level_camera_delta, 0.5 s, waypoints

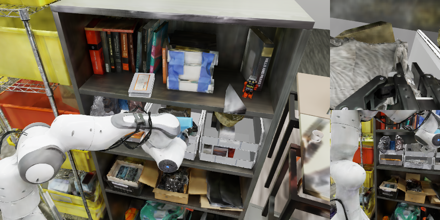R 103 722 861, 28 14 95, 96 -14 -26, 19. Camera 959, 0 61 79, 100 0 0

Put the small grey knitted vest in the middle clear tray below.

R502502501499500501540
